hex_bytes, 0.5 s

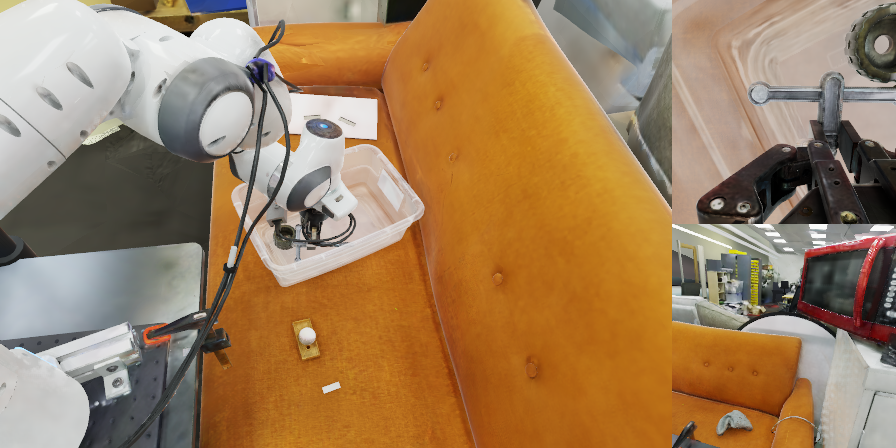R -58 911 644, -11 99 -4, -3 4 100, 16. Camera 984, 0 79 61, 100 0 0

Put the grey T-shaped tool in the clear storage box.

7FD7F88A98047FC805FFE
